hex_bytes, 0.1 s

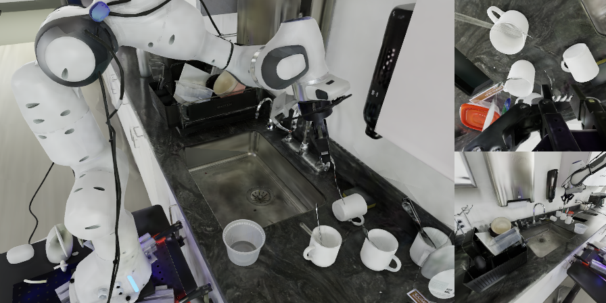R 259 497 674, 31 93 -18, 20 12 97, 22. Camera 780, 0 59 81, 100 0 0

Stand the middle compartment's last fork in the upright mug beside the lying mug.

75F7BB86282D817849FFC
